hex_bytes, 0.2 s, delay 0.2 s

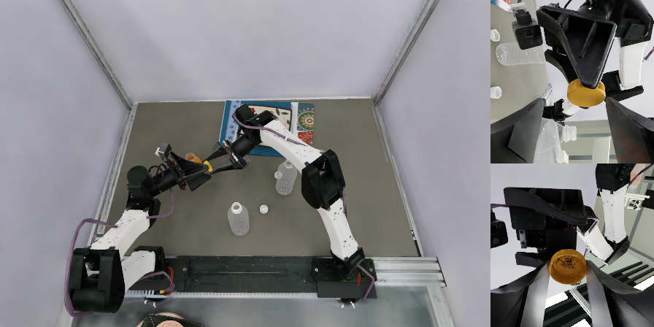R -136 727 412, -79 39 -47, 55 14 -82, 39. L -158 735 399, 85 0 53, 6 -99 -9, 71. Camera 964, -4 87 50, 100 4 0

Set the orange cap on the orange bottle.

8028017F98008008009E68028037F97FC8068072FD
